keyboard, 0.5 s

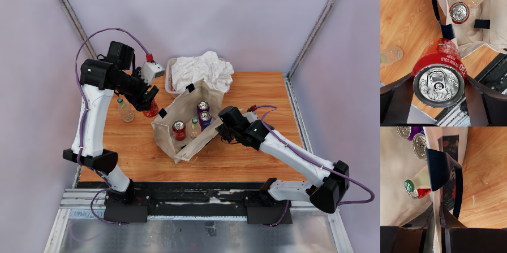R 110 765 429, -14 74 66, 57 60 -56, 5. L -177 607 462, 39 84 38, 61 8 -79, 66. Camera 970, -1 87 50, 100 2 0

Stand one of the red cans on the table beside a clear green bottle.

R> x5 L> a116 f59 w41 k8 q18 j1 x41
